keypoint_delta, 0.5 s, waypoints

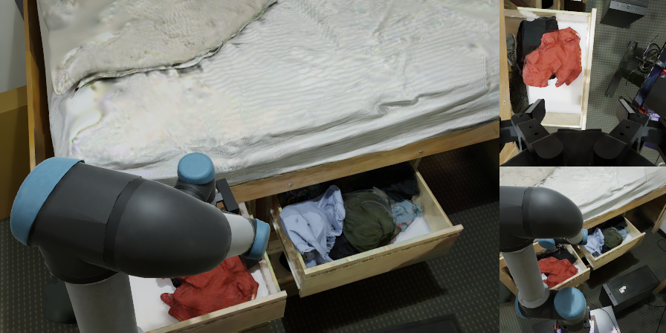R -116 1104 615, -2 100 0, 37 1 -93, 85. Camera 1106, 0 80 60, 100 0 0

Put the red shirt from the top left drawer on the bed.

R487707551535501506471499491
